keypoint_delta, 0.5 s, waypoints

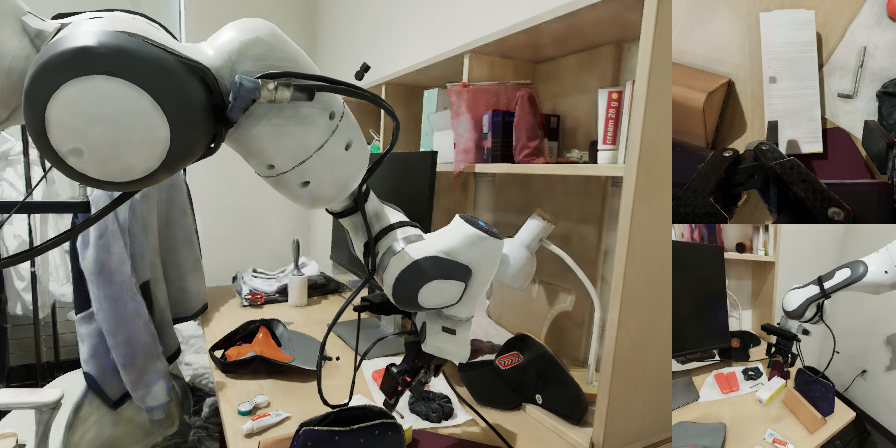R 124 395 650, -23 93 28, 77 0 64, 64. Camera 472, 0 14 99, 100 -2 0

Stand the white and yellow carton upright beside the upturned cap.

R494505488488492503482494510
